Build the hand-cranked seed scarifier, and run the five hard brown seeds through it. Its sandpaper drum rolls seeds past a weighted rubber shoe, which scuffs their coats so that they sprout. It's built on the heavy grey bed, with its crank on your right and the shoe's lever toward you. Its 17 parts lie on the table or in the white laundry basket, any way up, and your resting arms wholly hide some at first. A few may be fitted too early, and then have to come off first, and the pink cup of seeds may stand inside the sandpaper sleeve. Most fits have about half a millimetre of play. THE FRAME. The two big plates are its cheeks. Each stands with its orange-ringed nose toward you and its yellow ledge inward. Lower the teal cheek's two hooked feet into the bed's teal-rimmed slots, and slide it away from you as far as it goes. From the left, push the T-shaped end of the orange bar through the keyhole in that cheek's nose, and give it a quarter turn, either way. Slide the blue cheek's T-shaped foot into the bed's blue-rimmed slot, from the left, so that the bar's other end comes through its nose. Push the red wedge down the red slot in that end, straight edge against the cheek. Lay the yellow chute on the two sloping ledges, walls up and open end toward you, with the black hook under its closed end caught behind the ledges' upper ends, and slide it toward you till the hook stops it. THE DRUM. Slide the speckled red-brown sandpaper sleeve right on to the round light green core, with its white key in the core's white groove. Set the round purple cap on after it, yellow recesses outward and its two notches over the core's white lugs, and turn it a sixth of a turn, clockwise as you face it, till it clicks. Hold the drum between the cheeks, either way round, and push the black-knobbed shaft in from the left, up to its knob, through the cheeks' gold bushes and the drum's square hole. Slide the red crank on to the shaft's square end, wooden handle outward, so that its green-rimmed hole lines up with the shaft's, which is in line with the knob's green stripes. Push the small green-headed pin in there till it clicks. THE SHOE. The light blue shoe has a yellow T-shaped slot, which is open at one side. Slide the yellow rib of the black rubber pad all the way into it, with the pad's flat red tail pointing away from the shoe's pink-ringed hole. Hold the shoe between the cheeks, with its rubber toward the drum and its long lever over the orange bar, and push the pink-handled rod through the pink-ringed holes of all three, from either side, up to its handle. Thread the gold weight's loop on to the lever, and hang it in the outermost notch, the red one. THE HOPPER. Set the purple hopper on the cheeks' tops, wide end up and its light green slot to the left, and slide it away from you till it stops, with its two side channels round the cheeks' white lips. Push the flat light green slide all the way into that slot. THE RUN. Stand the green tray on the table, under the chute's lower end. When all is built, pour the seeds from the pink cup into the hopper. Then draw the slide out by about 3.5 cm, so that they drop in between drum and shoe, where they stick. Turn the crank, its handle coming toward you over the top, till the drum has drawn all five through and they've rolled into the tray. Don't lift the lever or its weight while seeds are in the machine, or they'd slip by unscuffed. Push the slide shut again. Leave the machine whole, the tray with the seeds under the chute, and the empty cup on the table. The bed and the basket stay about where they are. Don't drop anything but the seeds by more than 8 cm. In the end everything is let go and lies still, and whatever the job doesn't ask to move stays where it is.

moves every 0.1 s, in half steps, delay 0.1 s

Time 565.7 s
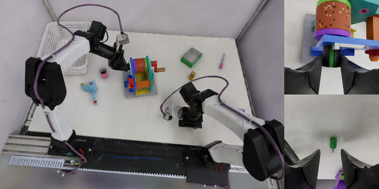C562 R565701320500600499507501600041 L485668375585553501519471406032

R493524507 L506494497503502494490
R493518507 L506494497503502494490
R493514507 L504494499503502494490
R494510506 L504494499503502494490
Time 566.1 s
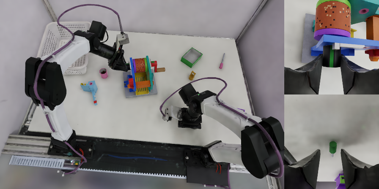C562 R564703320500600500507500600041 L485668375585553501519471406032

R494508503 L504494499503502494490
R494508503 L504494499503502494490
R496508501 L504494499503502494490
R496508501 L506494497503502494490
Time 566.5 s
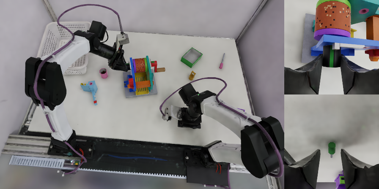C562 R564703320500600500508500600041 L485668375585553501519471406032

R497504500 L506494497503502494490
L506494497503502494490
L504494499503502494490
L504494499503502494490
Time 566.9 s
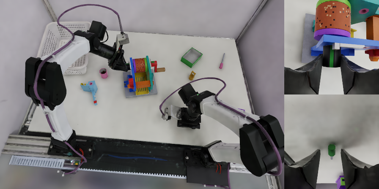C562 R564704320499600500509500600041 L485668375585553501519471406032

L504494499503502494490
L504494499503502494490
R500500500500500500460 L506494497503502494490
R500500500500500500460 L506494497503502494490
R500500500500500500475 L506494497503502494490
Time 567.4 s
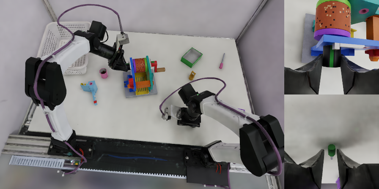C562 R564704321499600500509500600013 L485668375585553501519471406032

R500500500500500500488 L504494499503502494490
R500500500499500499488 L504494499503502494490
R500500500499500499488 L504494499503502494490
R500486500 L506494497503502494490
R501472501 L506494497503502494490
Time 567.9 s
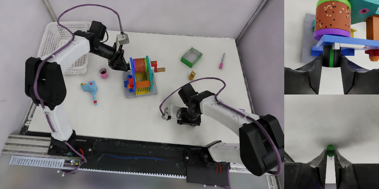C562 R564704320499600500510500600013 L485668375585553501519471406032

R500452503 L506494497503502494490
R499434504 L504494499503502494490
R499430504 L504494499503502494490
R500438500 L504494499503502494490
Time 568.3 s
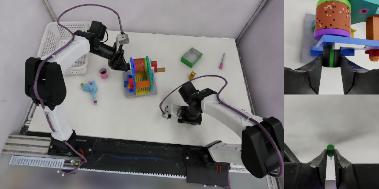C562 R563698321499600501510499600013 L485668375585553501519471406032

R504458493 L504494499503502494490
R504474493 L504494499503502494490
R504482496 L506494497503502494490
R501484501 L506494497503502494490
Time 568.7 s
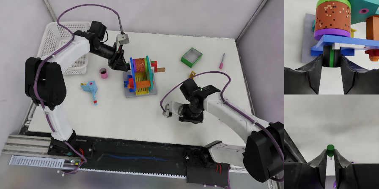C562 R564695320500600499510501600013 L485668375585553501519471406032

R499484504 L506494497503502494490
R497484506 L504494499503502494490
R497486506 L504494499503502494490
R500490503 L504494499503502494490
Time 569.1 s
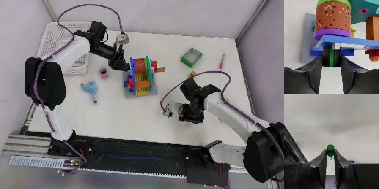C562 R564693321500600500510500600013 L485668375585553501519471406032

R501496501 L504494499503502494490
L504494499503502494490
L504494499503502494490
L506494497503502494490
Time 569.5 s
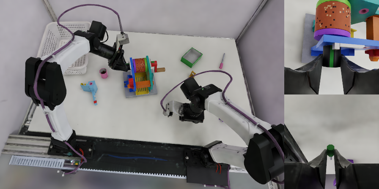C562 R564693320499600500510500600013 L485668375585553501519471406032

L506494497503502494490
R487486515500502508490 L506494497503502494490
R474470528498506518490 L504494499503502494490
R456444549498510533490 L504494499503502494490
R446430559495514544490 L504494499503502494490
R441420563495514549490 L506494497503502494490
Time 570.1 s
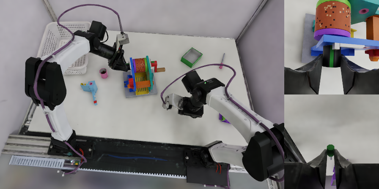C562 R559685328488599504515498599013 L485668375585553501519471406032

R440416562494512554490 L506494497503502494490
R441416563495510555490 L506494497503502494490
R443416565499510557490 L504494499503502494490
R446422570502510557490 L504494499503502494490
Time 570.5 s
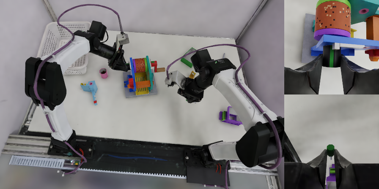C562 R552670341465593508525501597013 L485668375585553501519471406032

R446426576507512558490 L504494499503502494490
R447438577508512554490 L504494499503502494490
R448448579508514551490 L506494497503502494490
R453458575510512544490 L506494497503502494490
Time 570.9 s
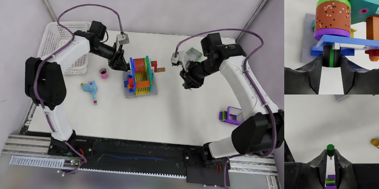C562 R546660352446583515531503595013 L485668375585553501519471406032

R451462584512514544490 L506494497503502494490
R450464591514516545490 L504494499503502494490
R453468591514514543490 L504494499503502494490
R447468597515514544490 L504494499503502494490
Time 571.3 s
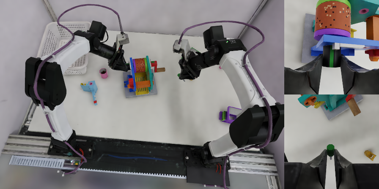C562 R541656362435572522537506593013 L485668375585553501519471406032

R443468598517514545490 L504494499503502494490
R443468593518512544490 L504494499503502494490
R437468593518510547490 L506494497503502494490
R430472588517508551490 L506494497503502494490
